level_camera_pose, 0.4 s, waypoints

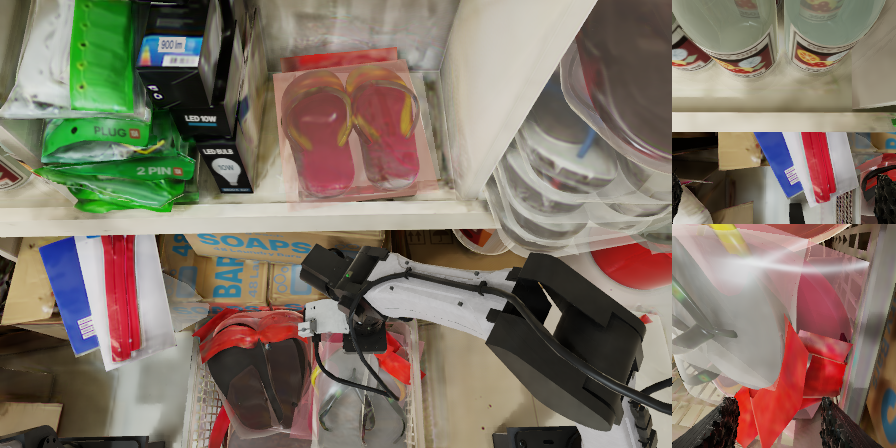R 52 780 127, 0 99 -16, -2 16 99, 43. L -423 420 210, 0 88 47, 100 -1 1, 94. Camera 1060, 1 92 40, 100 -1 0
R513695282500599484498516599043 L394605303500588547600499501094

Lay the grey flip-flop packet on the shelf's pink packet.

R514710278502599483497517598042
